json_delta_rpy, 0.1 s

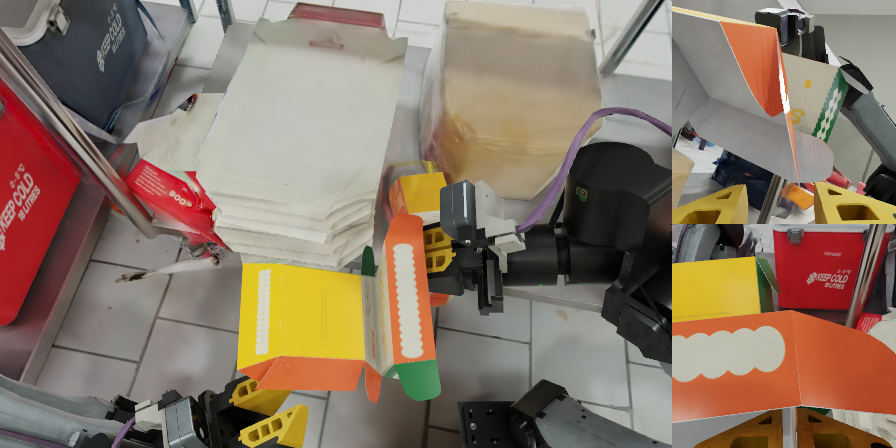R 135 -88 439, 9 95 -30, 100 -9 0, 1. L 12 29 383, 48 -75 45, -87 -34 36, 25. Camera -34 -18 875, 43 0 -90, -1 -100 0

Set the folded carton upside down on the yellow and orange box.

{"right": {"rotation": {"roll": 0.2, "pitch": 0.0, "yaw": -0.1}, "grip": 0.00}, "left": {"position": {"x": 0.1, "y": 0.3, "z": 0.2}, "rotation": {"roll": 0.1, "pitch": -0.1, "yaw": 0.0}}}
